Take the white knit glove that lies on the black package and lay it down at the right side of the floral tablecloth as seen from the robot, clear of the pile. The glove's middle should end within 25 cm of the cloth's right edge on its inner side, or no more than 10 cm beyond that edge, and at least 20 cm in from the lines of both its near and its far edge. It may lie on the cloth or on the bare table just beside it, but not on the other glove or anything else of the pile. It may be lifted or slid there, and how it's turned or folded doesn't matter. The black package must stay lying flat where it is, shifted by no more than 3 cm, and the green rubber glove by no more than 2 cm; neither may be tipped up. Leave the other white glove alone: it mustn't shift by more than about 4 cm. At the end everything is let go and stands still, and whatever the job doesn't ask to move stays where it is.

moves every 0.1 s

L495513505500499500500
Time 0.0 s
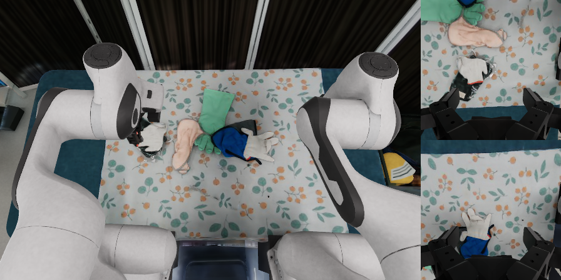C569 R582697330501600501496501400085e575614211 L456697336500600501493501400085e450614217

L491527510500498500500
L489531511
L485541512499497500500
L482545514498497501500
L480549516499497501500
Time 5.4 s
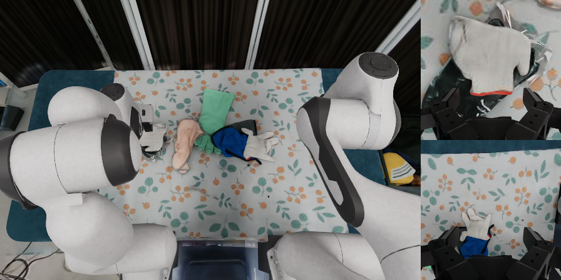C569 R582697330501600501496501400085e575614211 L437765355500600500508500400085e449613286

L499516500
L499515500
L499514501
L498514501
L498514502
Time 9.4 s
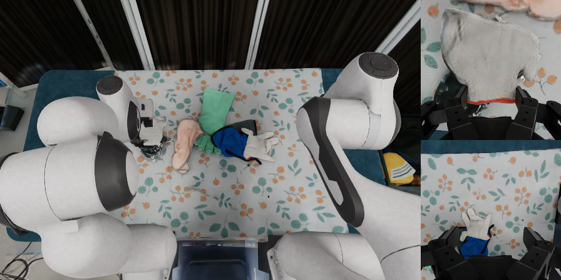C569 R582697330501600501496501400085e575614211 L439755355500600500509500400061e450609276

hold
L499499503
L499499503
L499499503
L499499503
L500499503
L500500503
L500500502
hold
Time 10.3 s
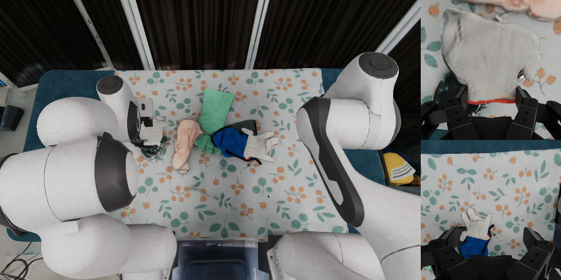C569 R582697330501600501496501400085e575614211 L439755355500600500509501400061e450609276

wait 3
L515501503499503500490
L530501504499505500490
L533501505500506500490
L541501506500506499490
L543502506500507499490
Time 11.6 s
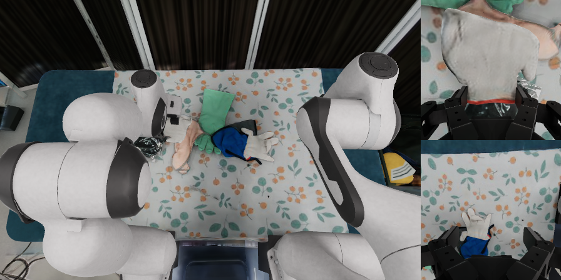C569 R582697330501600501496501400085e575614211 L463753359500600500494500400061e455609277

L538505507499504499490
L540505507499505499490
L541505507499505498490
L546505508499506498490
L538505507499505498490
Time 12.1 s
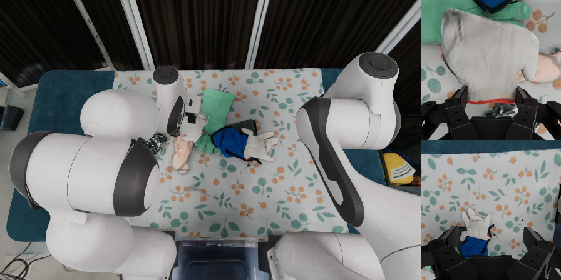C569 R582697330501600501496501400085e575614211 L478753361501600500485500401061e458610280

L541505507499505498490
L543505507499505498490
L548505508499506498490
L540505507499504499490
L541505507499505499490
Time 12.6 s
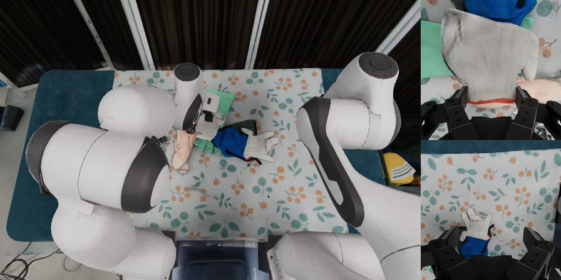C569 R582697330501600501496501400085e575614211 L493753363502600500477500403061e462612283

L542505508499505499490
L546505509499506499490
L538505508499505499490
L540505508499506499490
L542506509499506499490
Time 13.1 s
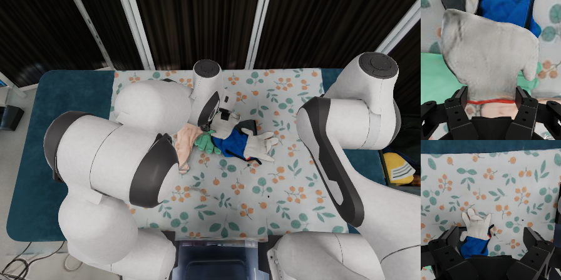C569 R582697330501600501496501400085e575614211 L507753365503600499470500405061e466614287

L547505510499507500490
L539505508499505500490
L541506509499506500490
L543506509499506499490
L547506510500507499490
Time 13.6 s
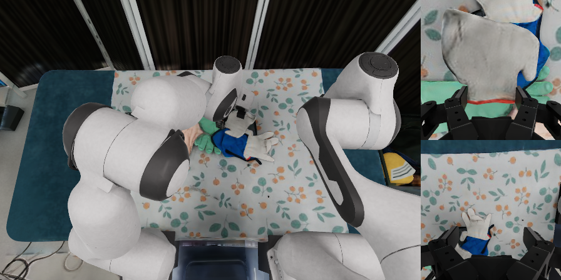C569 R582697330501600501496501400085e575614211 L522753368503600498462499408061e470618291

L540505509500505499490
L542506509499506499490
L544505509499506499490
L549505510499507499490
L541505509500506499490
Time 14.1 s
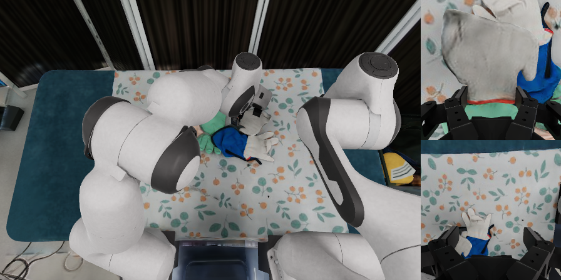C569 R582697330501600501496501400085e575614211 L536753370504600498454500411061e475622296

L543506509500506499490
L545506510499506499490
L550505510499507499490
L542505510499506499490
L544505510499506499490
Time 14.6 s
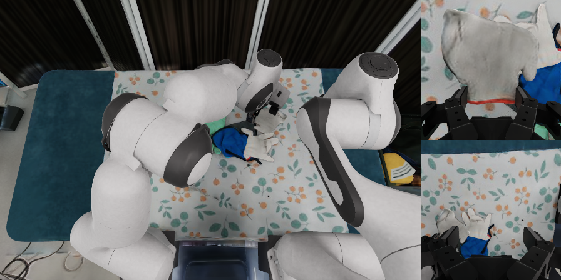C569 R582697330501600501496501400085e575614211 L551753372504600497447500415061e481627300

L546505510499506499490
L551505511500507499490
L544505510500506499490
L546507509499507499490
L548509510499507499490
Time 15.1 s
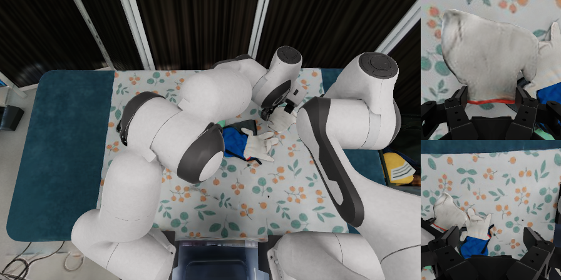C569 R582697330501600501496501400085e575614211 L565753374504600497441499419061e487634304

L552509511499508498490
L544509510499507498490
L544517510499506498490
L543524511499506498490
L543529511500505498490
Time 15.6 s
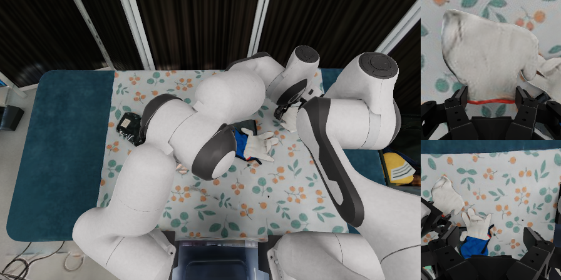C569 R582697330501600501496501400085e575614211 L578757376504600496437499423061e494643307

L537527510500505498490
L529528508500504498490
L521527508
L516525508
L513522508
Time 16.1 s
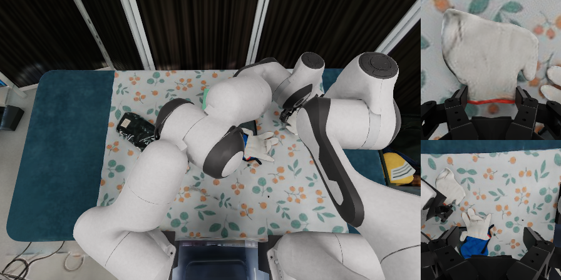C569 R582697330501600501496501400085e575614211 L585766377504600495435499424061e499653311

L512519507
L512515506
L512513506
L512511506
L512511506
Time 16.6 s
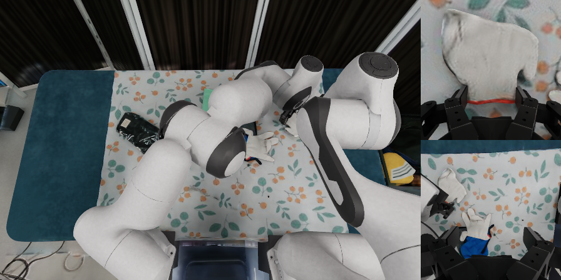C569 R582697330501600501496501400085e575614211 L586771377503600494435498424061e500657312

L512512506
L511510506
L511507506502502498490
L510505506502502498490
L509504505502502498490
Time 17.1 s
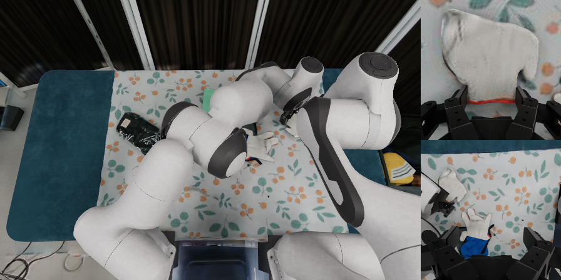C569 R582697330501600501496501400085e575614211 L586773378503600494435498424061e501659312

L509504505
L508504505
L508504504
L506504503
L504503503
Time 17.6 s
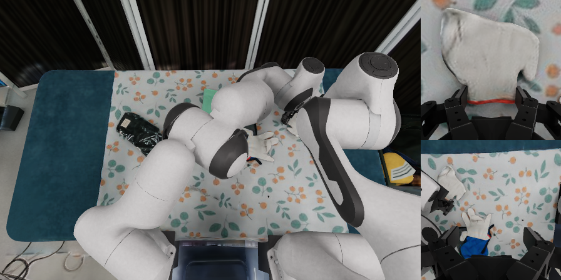C569 R582697330501600501496501400085e575614211 L588774378504600496434499425061e502661312

L502502502
hold
hold
hold
hold
hold
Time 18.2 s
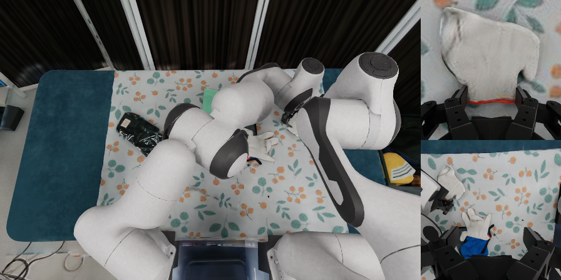C569 R582697330501600501496501400085e575614211 L589774379505600496434500425061e502661312

L499499499499499500524
L499499499499499500524
L499499499499499500524
L500499499499499500518
L500499499499500500509
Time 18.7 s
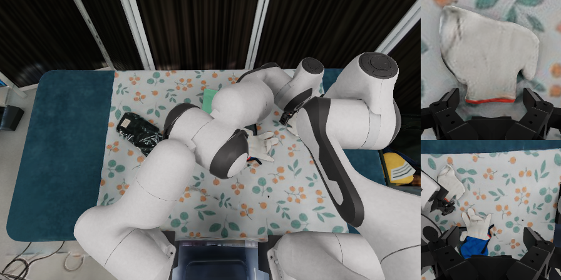C569 R582697330501600501496501400085e575614211 L588774379505600496434500425085e502661312

L500499498
L500499498
L500499498
L500499498
L500499498
L500499498
L500499498
L500480498
L500461499
L490439499
L479424499
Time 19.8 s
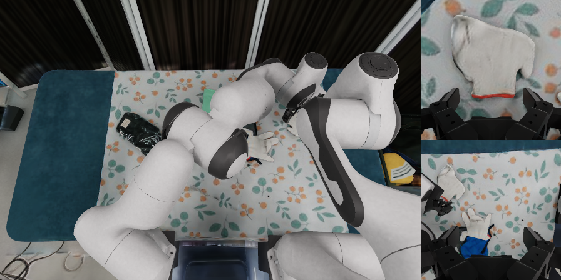C569 R582697330501600501496501400085e575614211 L589766380506600496434501425085e501658311

L477439497
L478462494
L482485490
L486501488
L489505488
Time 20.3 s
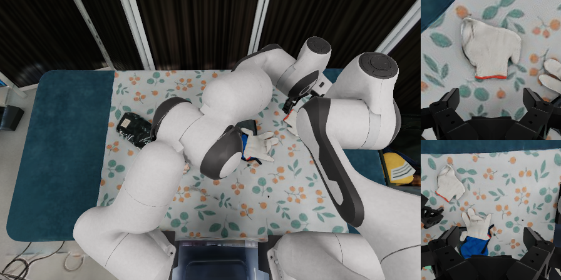C569 R582697330501600501496501400085e575614211 L586753381505600496434501425085e497649309

L491503491
L493499494
L495496497
L497496499
L500497501
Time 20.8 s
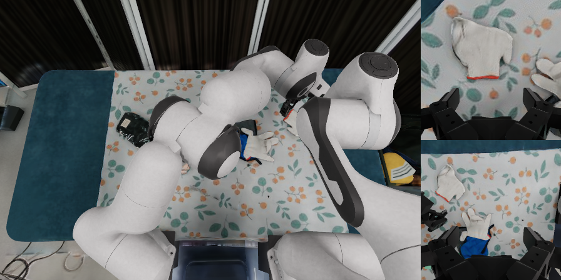C569 R582697330501600501496501400085e575614211 L583753378504600495434499425085e496647309

hold
L502502501
L502503501
L502503501
L502502501
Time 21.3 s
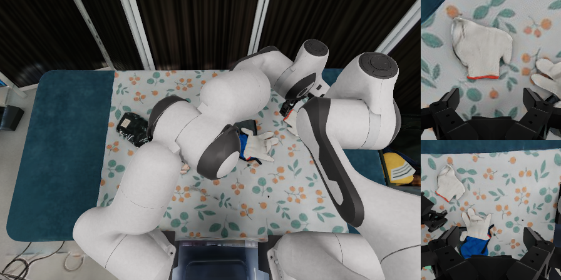C569 R582697330501600501496501400085e575614211 L583753378505600495433500425085e496647309

L502501502
L502501502
L502501502
L502501502
L502501502
L502501502
L502501502
L502501502
L502501502
L502501501
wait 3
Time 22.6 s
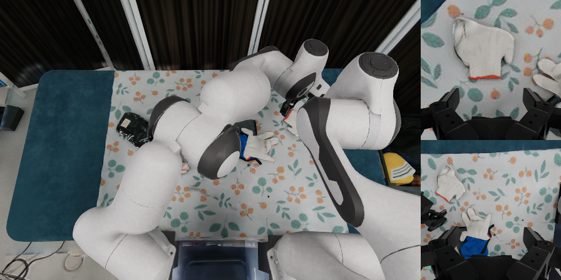C569 R582697330501600501496501400085e575614211 L584753379505600495434500425085e496647309

hold
hold
hold
hold
hold
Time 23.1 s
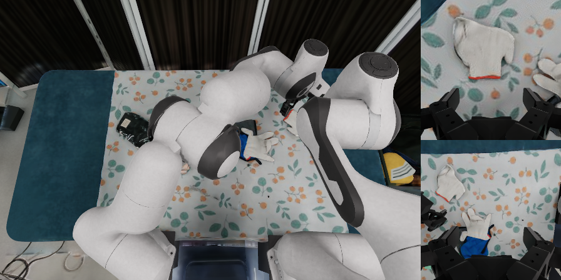C569 R582697330501600501496501400085e575614211 L584753379505600495434500425085e496647309

done
